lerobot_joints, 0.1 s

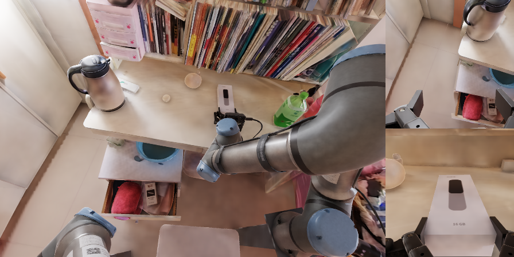R joints -41 -118 -125 -146 -33 204, 566 -274 36, 95 -19 -27, -19 -98 1, 75. L joints -44 -54 -111 -85 70 40, 376 447 416, 47 -2 -88, 1 -100 2, 88. Camera 57 42 770, 49 -15 -86, -17 -98 7
{"right_j1.pos": -40.9, "right_j2.pos": -118.1, "right_j3.pos": -125.3, "right_j4.pos": -145.9, "right_j5.pos": -33.1, "right_j6.pos": 203.9, "right_grip.pos": 86, "left_j1.pos": -44.0, "left_j2.pos": -54.2, "left_j3.pos": -110.6, "left_j4.pos": -85.2, "left_j5.pos": 69.5, "left_j6.pos": 40.5, "left_grip.pos": 100}

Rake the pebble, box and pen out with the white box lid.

{"right_j1.pos": -41.5, "right_j2.pos": -113.8, "right_j3.pos": -125.4, "right_j4.pos": -149.9, "right_j5.pos": -33.1, "right_j6.pos": 203.7, "right_grip.pos": 40, "left_j1.pos": -44.0, "left_j2.pos": -54.2, "left_j3.pos": -110.6, "left_j4.pos": -85.2, "left_j5.pos": 69.5, "left_j6.pos": 40.5, "left_grip.pos": 100}
